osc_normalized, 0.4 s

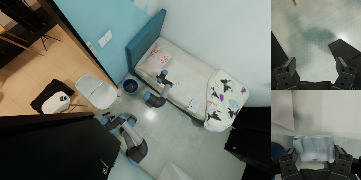R 223 -547 613, 0 1 -100, -97 -26 0, 59. L 233 403 757, 0 0 -100, -29 -96 0, 66. Camera 113 84 1964, 17 -15 -97, -65 -76 1

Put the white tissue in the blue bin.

[0.289, 0.327, -0.035, 0.011, 0.002, -0.164, 0.18, 0.000, 0.000, 0.000, 0.000, 0.000, 0.000, -0.54]
